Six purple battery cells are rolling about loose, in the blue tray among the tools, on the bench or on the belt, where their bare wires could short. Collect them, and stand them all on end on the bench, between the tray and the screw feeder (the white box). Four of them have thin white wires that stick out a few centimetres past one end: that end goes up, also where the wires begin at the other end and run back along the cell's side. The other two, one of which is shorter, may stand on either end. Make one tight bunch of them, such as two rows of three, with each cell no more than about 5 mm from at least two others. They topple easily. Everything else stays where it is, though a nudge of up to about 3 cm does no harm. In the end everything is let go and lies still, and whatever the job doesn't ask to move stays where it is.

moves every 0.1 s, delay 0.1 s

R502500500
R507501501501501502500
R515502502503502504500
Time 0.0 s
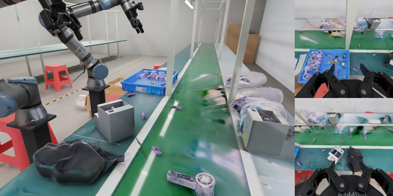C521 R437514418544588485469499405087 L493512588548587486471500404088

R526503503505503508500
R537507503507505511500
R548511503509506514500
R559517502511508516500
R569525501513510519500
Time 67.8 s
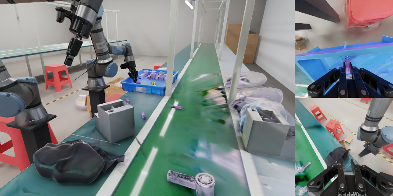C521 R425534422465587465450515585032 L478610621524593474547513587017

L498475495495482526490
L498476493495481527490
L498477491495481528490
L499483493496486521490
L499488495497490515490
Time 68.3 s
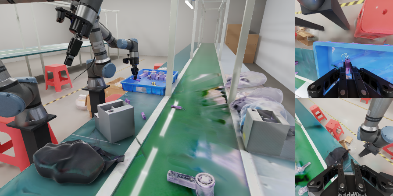C521 R425534422465587465450515585032 L478603619504596471525527593017

L500493498498495508490
L500496499499497504490
hold
hold
hold
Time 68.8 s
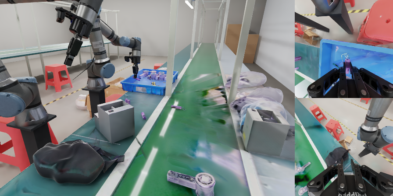C521 R425534422465587465450515585032 L478600618496595469516531594017

hold
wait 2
L501498494499499501490
L504490477494495504490
L506478453489489508490
L507465431483483513490
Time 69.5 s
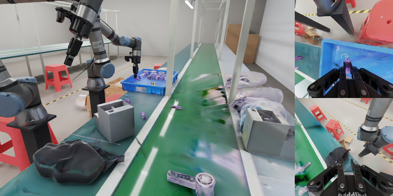C521 R425534422465587465450515585032 L478599616495594467514533593017

L505455416480480517490
L502452415481479519490
L500458428484483517490
L499470450489488513490
L499481470493493508490
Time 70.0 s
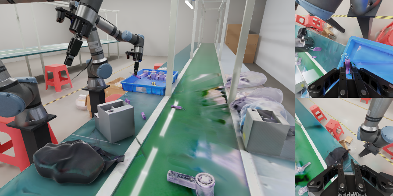C521 R425534422465587465450515585032 L479588594489586449490550586017

L499490484497496504490
L500495492498498502490
L500497496
L500498498
hold
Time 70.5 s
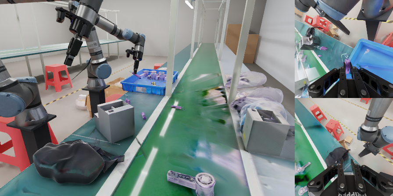C521 R425534422465587465450515585032 L479584588486583445483553583017

hold
hold
L501501498
L504502492499498503490
L508504482497495506490
L512507470494492511490
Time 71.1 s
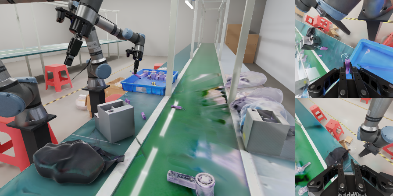C521 R425534422465587465450515585032 L479584587486582445482553583017

L516509457492489516490
L518512444490487521490
L519514432489485526490
L517517423489484531490
L515520415489483535490
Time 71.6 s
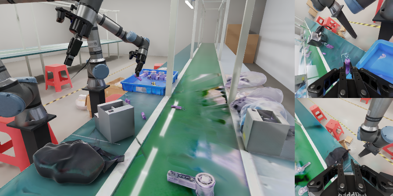C521 R425534422465587465450515585032 L483587574479574436463555575017

L511522410491483539490
L506524406493483542490
L501526406495484543490
L496527408497486544490
L492528414499488542490
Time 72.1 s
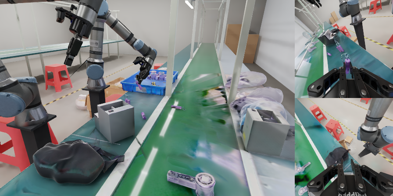C521 R425534422465587465450515585032 L486593547466556425431540561017

L489527421501490539490
L487525432502492535490
L488521444503494529490
L490517459502496522490
L493511474502497514490
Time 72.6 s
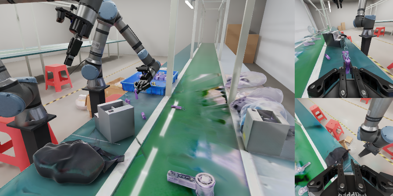C521 R425534422465587465450515585032 L483600524455541421416509553017

L496507485501498508490
L497504493501499504490
L499503497
L499502499
hold
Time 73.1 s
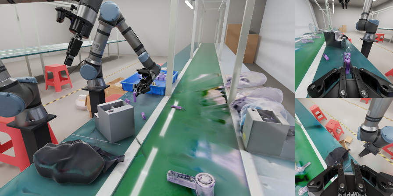C521 R425534422465587465450515585032 L482602519453538420414500551017

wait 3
L497503496
L495504492
L494506489
L493507486
L492507485
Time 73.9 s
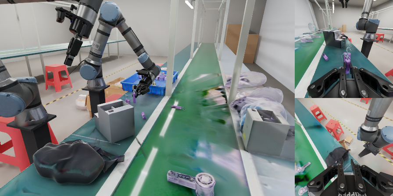C521 R425534422465587465450515585032 L481603518452538421414500551017

L492507484
L491506484
L491506483
L491505483
L491504483
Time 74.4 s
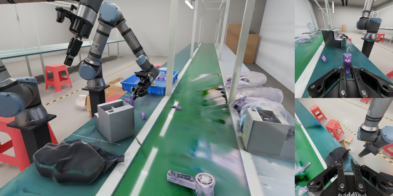C521 R425534422465587465450515585032 L478606513452538421414500551017

L491504484
L491503484
L492502487
L494501489
L496501492
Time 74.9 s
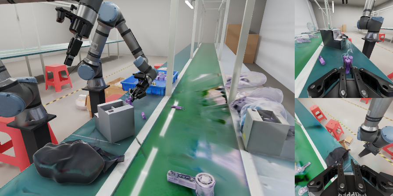C521 R425534422465587465450515585032 L476607508452538421414500551017

L498500495
L499500497
hold
hold
hold
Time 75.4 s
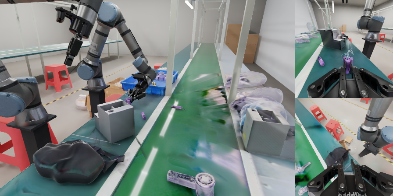C521 R425534422465587465450515585032 L475607507452538421414500551017

L500501500
L500503500
L500503500
L500503500
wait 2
L500501500500500500516
L500500500500500500516
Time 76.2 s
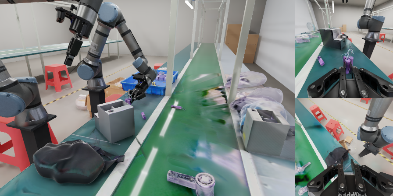C521 R425534422465587465450515585032 L475608507452538421414500551017

L500500500500500500516
L500500500500500500516
L502499503500500500514
L503499505
L506497510
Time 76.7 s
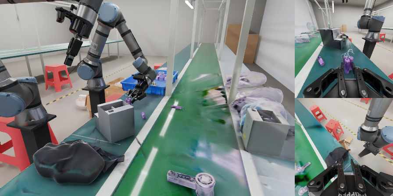C521 R425534422465587465450515585032 L475608507452538421414500551032

L508496513
L507496512
L508495512
L508495512
L508495511
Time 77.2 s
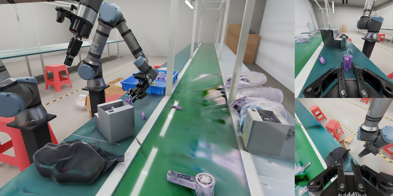C521 R425534422465587465450515585032 L476607510452538420414499551032

L507494511
L507494510
L507494510
L506494509
L507492510
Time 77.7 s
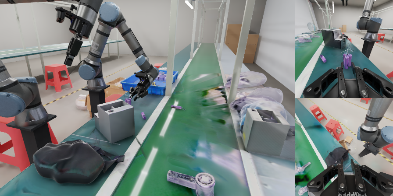C521 R425534422465587465450515585032 L478606513452538420414499551032

L508490512
L508488513
L509486514
L507489511
L505492507
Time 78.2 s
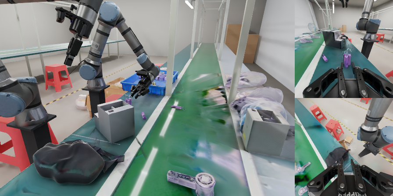C521 R425534422465587465450515585032 L480603516452538420414499551032

L503495504
L502497503
L502498502
L502498501
L501499501
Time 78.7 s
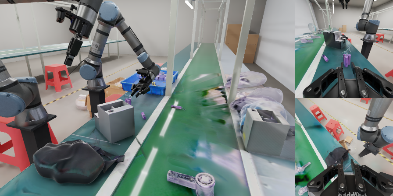C521 R425534422465587465450515585032 L481602517452538420414500551032

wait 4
L500501499499501498500
L500504497499504493500
L500508495497508485500
L500512491496514475500
L501516488494520465500
L503519484493526455500
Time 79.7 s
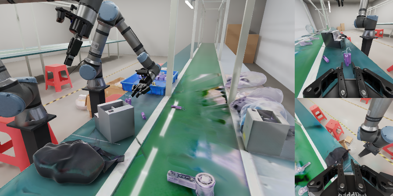C521 R425534422465587465450515585032 L481603516452541423418511556032

L506521480491532447500
L509521476490538440500
L513519472489542435500
L517515468488546431500
L521509464488549428500
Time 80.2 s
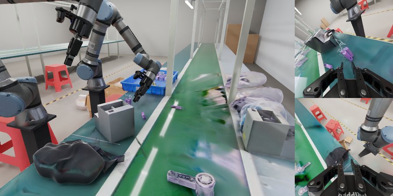C521 R425534422465587465450515585032 L484609510457561433460553575032

L524502460489551427500
L525494457490552427500
L525486454491551428500
L523478453492549431500
L520472453493546435500
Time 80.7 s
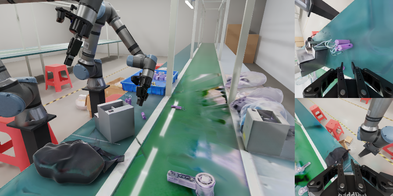C521 R425534422465587465450515585032 L491610499478579443546560565032

L517468454495542440500
L513466457496537446500
L509468462497531454500
L506471469498525463500
L503478478499518473500
